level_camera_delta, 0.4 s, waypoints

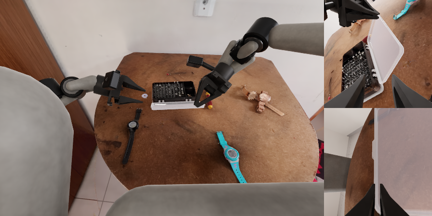R 104 348 340, -63 53 -57, -3 72 70, 6. L -73 344 372, 93 37 1, -21 54 -81, 35. Base. Camera 443, -1 73 68, 100 2 0

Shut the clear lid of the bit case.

R497492512502501499494 L516511490502500498499 B500500500
